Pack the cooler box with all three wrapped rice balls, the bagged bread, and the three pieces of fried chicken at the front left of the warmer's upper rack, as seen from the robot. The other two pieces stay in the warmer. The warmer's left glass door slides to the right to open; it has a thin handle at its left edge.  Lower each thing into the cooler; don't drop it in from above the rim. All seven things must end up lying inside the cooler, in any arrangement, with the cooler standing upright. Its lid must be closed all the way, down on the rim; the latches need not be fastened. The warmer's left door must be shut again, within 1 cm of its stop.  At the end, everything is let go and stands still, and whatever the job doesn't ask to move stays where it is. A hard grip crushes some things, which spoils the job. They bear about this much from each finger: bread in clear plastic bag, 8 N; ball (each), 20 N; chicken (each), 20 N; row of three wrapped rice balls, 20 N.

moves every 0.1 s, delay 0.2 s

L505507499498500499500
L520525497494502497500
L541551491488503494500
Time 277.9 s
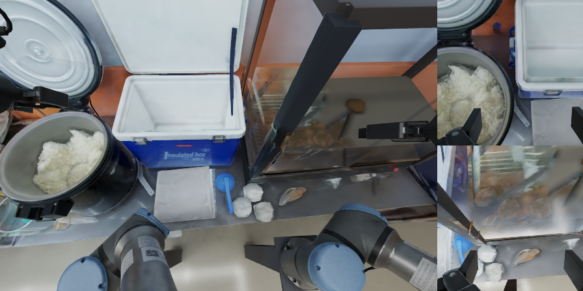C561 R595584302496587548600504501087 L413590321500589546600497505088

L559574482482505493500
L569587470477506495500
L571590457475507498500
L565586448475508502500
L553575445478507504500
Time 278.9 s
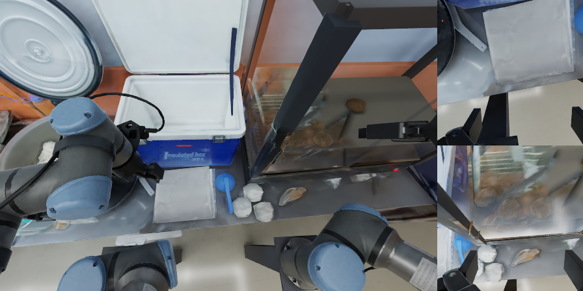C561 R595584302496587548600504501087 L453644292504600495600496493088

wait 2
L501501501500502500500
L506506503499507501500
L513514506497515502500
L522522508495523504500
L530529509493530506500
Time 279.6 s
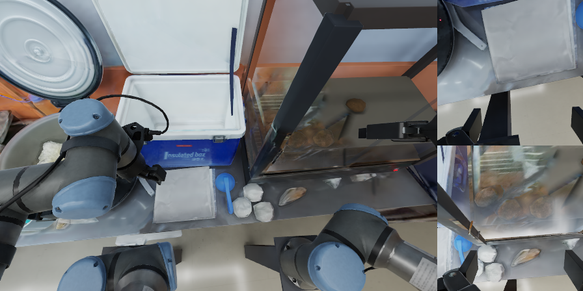C561 R595584302496587548600504501087 L455646293502600493599497485088

L539536508493535508500
L546544504492539509500
L552550498493542510500
L556554491493543510500
L558557483493543511500
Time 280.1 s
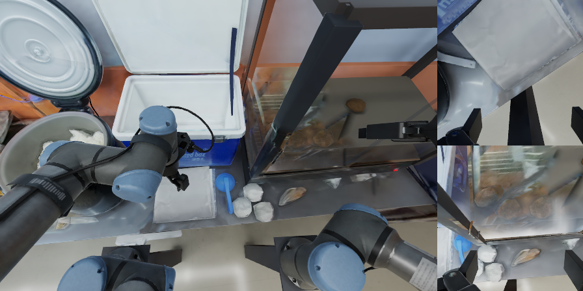C561 R595584302496587548600504501087 L473663296484598486577503436088

L555557476494542511500
L550556471495540511500
L542551469496535509500
L534544470496529508500
L524533475498522507500
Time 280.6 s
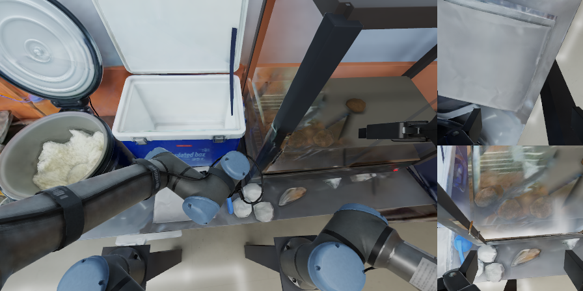C561 R595584302496587548600504501087 L496688285461592495523505403088

L514521484499514505500
L506510493500506502500
L501503499
hold
hold
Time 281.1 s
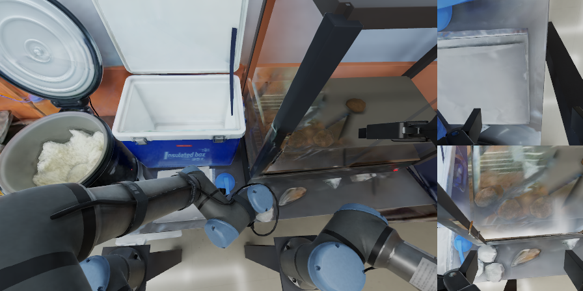C561 R595584302496587548600504501087 L503697278455589503502504400088

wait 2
L512506504501499498500
L544520514503496493500
L582540524505492487500
L605555527506490482500
L601557521505491483500
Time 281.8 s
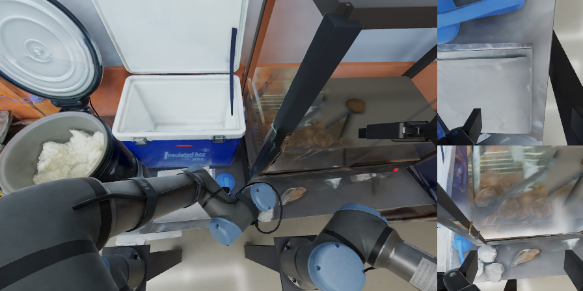C561 R595584302496587548600504501087 L516703283462592504506506400088

L572544512503494487500
L535522504501497494500
L509507500
hold
hold
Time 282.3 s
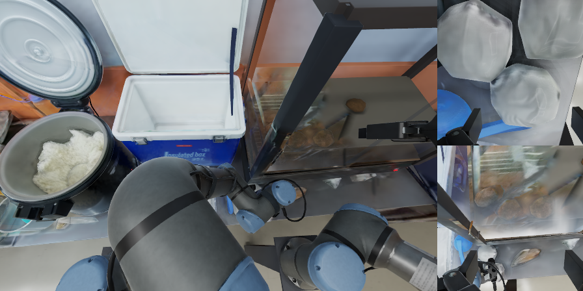C561 R595584302496587548600504501087 L544719288478597505517509402088

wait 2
L498503500498504496500
L496505500497507492500
L494507501496510489500
L496506501497509488500
L496506501497510488500
L495506501497510488500
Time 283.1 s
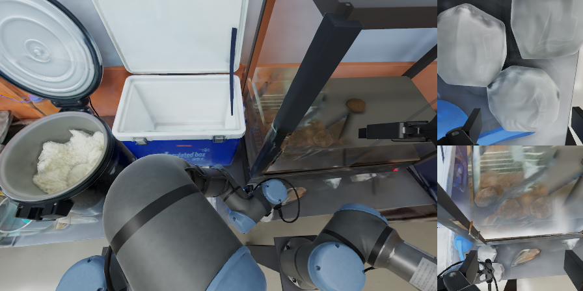C561 R595584302496587548600504501087 L543722288490599503507503400088

L497509501498507493500
L498513501499502497500
L500511500
L500511500
L500513500
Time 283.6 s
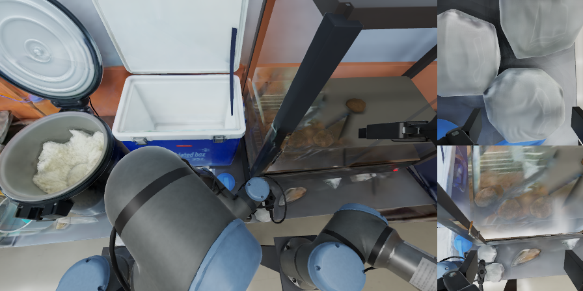C561 R595584302496587548600504501087 L542726288500600500499500400088

L500517500
L500516500
L500509501
L500508500
L500507501
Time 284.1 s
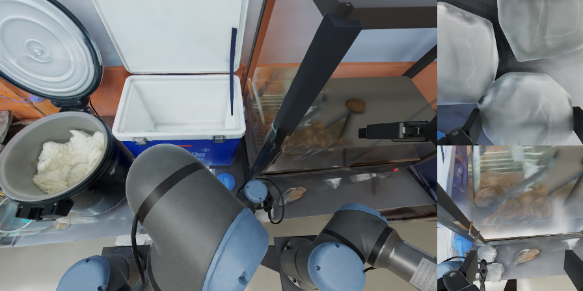C561 R595584302496587548600504501087 L542732288500600500500500400088

L500509501
L500507500
L500503500500500500475
L500501500500500500475
L500500501500500500477
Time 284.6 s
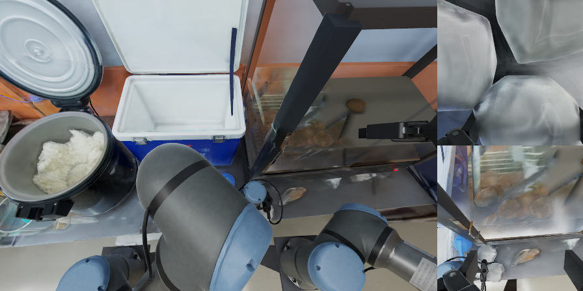C561 R595584302496587548600504501087 L542735288500600500500500400086

L500500501500500500493
L500500501500500500493
L500500500500500500493
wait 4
L500498500
L500496500
L500491500
L500486500
L500483500
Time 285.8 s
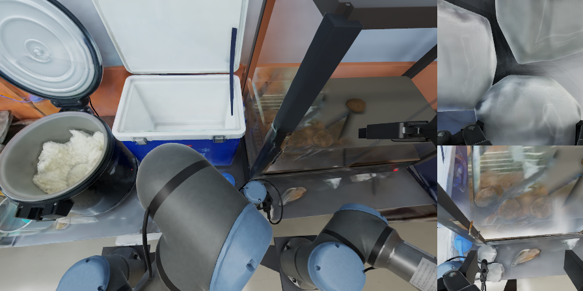C561 R595584302496587548600504501087 L542734288500600500500500400070

L500482500
L500482501
L500485501
L500491501
L500496500
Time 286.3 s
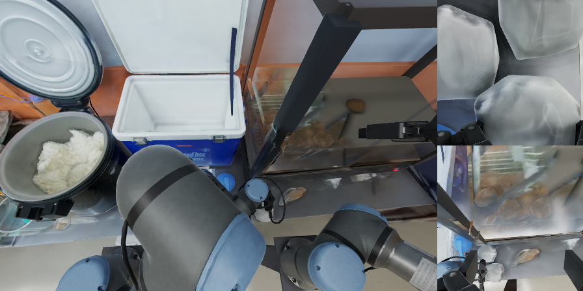C561 R595584302496587548600504501087 L542727288500600500500500400070

hold
hold
hold
hold
hold
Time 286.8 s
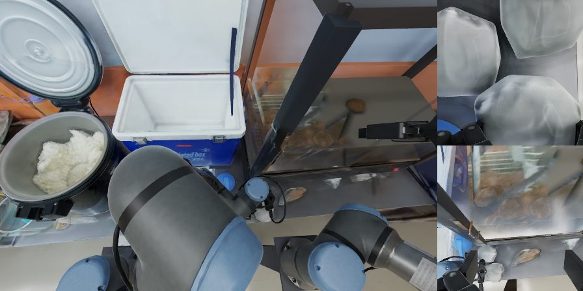C561 R595584302496587548600504501087 L542726288500600500500500400070

L501498499
L501492497500496499490
L501482493500491498490
L501472488499486497490
L502464484499483496490
L501459481499479495490
L499455477498476495490
L497453474497474494490
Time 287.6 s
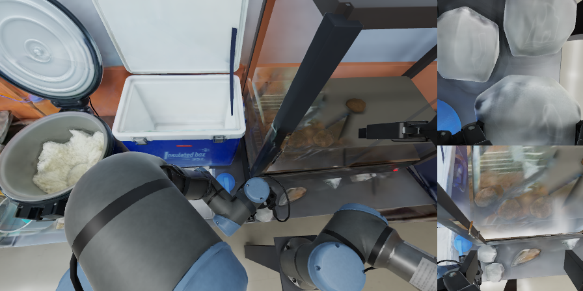C561 R595584302496587548600504501087 L542713283505600500521499402070

L496453471497473494490
L494454469497473494490
L492457468496473494490
L491460468495474494490
L490465469494475495490
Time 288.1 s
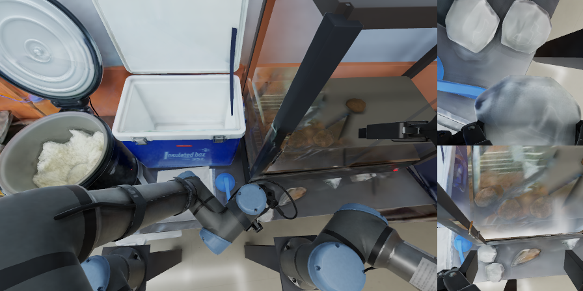C561 R595584302496587548600504501087 L539693270514599499558491419070

L490469471494478495490
L490475474495480496490
L492480478496484496490
L494486483497488498490
L496492489498493498490
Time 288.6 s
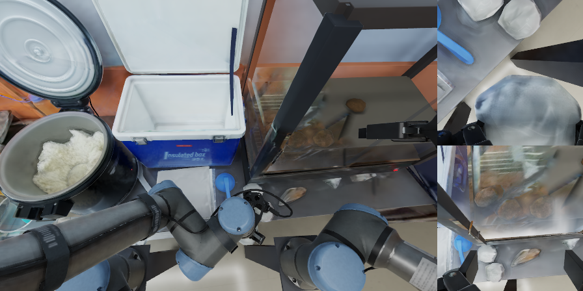C561 R595584302496587548600504501087 L534679258522598497581480445070

L499497495499497500490
hold
hold
hold
hold
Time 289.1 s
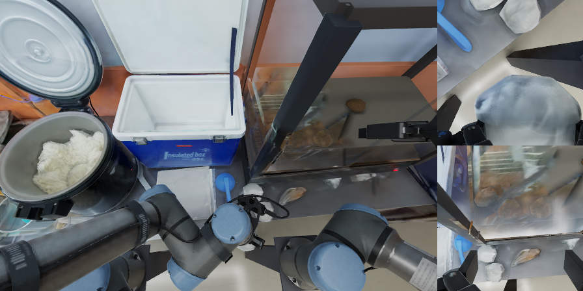C561 R595584302496587548600504501087 L534677256523597496584478450069

L500499498500499499490
L498496495499496499490
L495491488497491498490
L491487482495487498490
L488484476494483497490
L486483472493481496490
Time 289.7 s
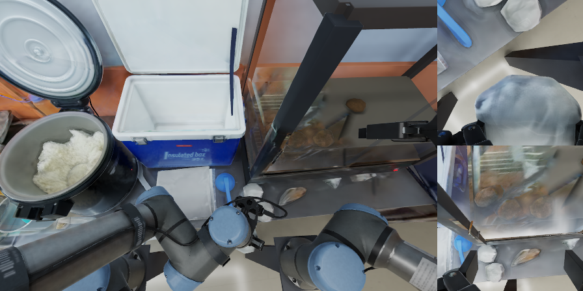C561 R595584302496587548600504501087 L532675252525597496588475458069

L485482468492478496490
L483483466491477495490
L482485465490475496490
L481488464490475495490
L481491465489475496490
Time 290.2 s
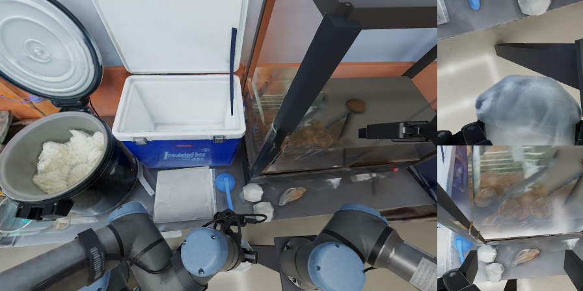C561 R595584302496587548600504501087 L525667239533594494594466493069

L481494466489477496490
L483496469488478497490
L485499472489480497490
L487500476490483497490
L489502480492486498490
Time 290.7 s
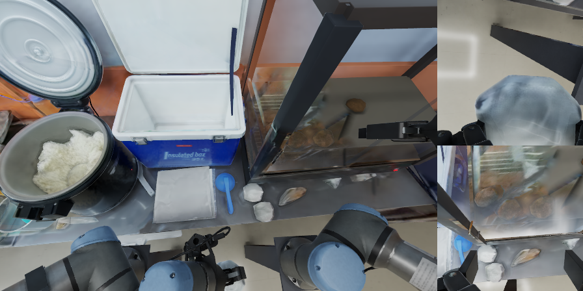C561 R595584302496587548600504501087 L517664224541591491587464533069

L492501485494490498490
L495502491496493499490
L498501496498497499490
hold
hold
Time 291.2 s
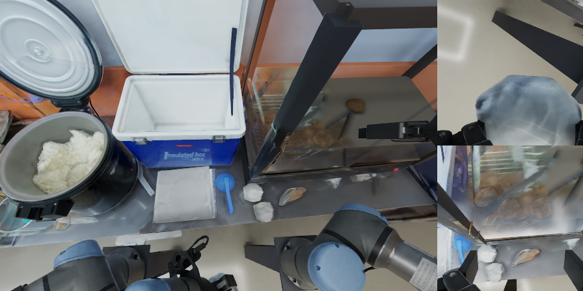C561 R595584302496587548600504501087 L513665218545589490580465549069

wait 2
L501497504500499501490
L506491515500496502490
L511481534500492504490
L517472554500487507490
L519464573500484509490
L519460590499480510490
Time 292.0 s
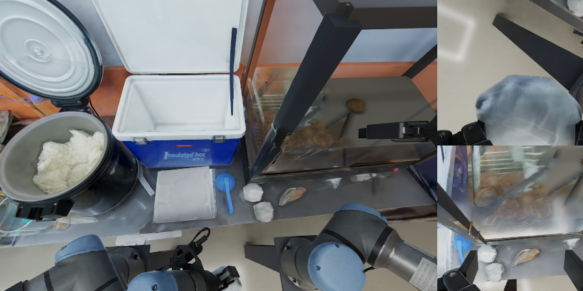C561 R595584302496587548600504501087 L517659228542591493577469556069

L515459606499478511490
L509459618499475512490
L501461628498475514490
L490465634498474514490
L480470637497474514490
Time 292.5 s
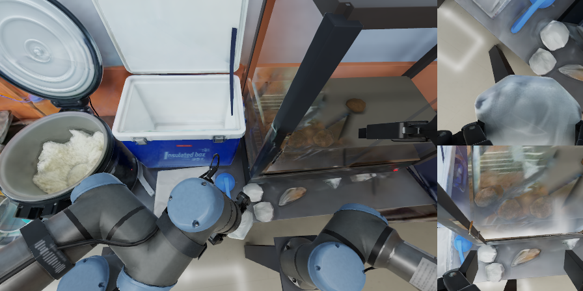C561 R595584302496587548600504501087 L523641275525597504558481580069

L468477634497474513490
L459483629497475512490
L451489619497477512490
L448494606497480511490
L448498590497483510490
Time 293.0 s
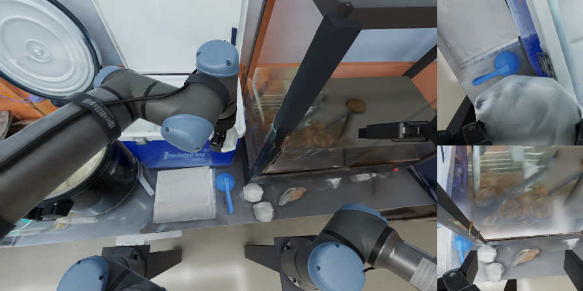C561 R595584302496587548600504501087 L510630335503600506525494597069

L452501572497486508490
L462502553498489506490
L475502532499493503490
L489502514500497501490
L497501503
